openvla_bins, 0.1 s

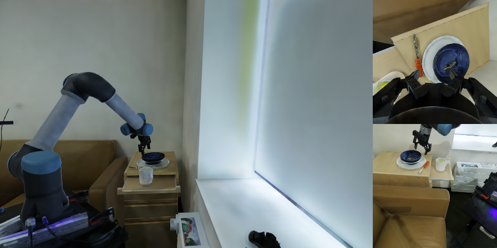R -305 208 1394, 7 91 41, 28 -42 87, 85. Camera 527, 1 -99 -13

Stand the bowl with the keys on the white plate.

128 128 128 128 128 128 254
